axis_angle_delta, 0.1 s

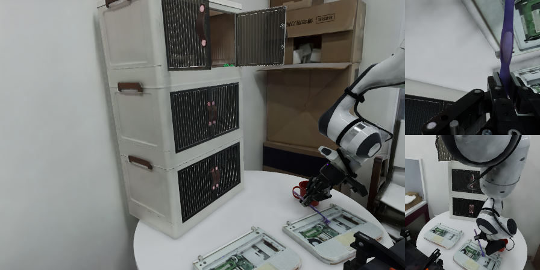R 493 -193 103, 37 57 -73, -83 56 1, 13. Camera 18 501 580, 82 -50 -26, -53 -84 -6

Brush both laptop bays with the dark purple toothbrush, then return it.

position: -0.1 -2.6 -0.2; rotation: 0.93 0.03 -0.36 2.3; gripper: 0.0
